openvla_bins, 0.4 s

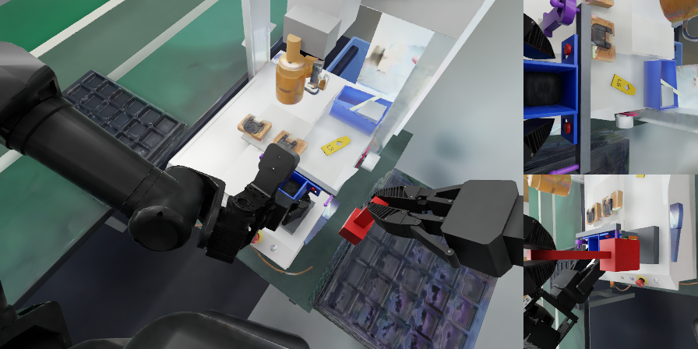R 165 44 375, -53 -6 84, -62 71 -34, 10. L 63 32 593, 46 -19 87, 79 54 -30, 64. Camera 711, 0 -44 -90

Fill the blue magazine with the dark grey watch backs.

128 128 128 128 128 128 0 121 128 111 127 127 127 202
